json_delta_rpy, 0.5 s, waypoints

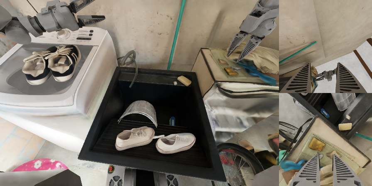R 530 -451 232, 6 -6 -100, 85 52 2, 42. L 652 192 404, 35 -93 12, -35 -1 94, 80. Base. Head 0 51. Camera 44 23 546, 64 -1 -77, -2 -100 -1

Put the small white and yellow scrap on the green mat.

{"right": {"position": {"x": 21.8, "y": 137.1, "z": 91.4}, "rotation": {"roll": -3.5, "pitch": -2.8, "yaw": 23.5}, "grip": 0.37}, "left": {"position": {"x": 0.0, "y": 0.0, "z": 0.1}, "rotation": {"roll": 0.0, "pitch": 0.1, "yaw": 0.0}, "grip": 0.68}, "head": {"pan": 0.0, "tilt": -0.1}}
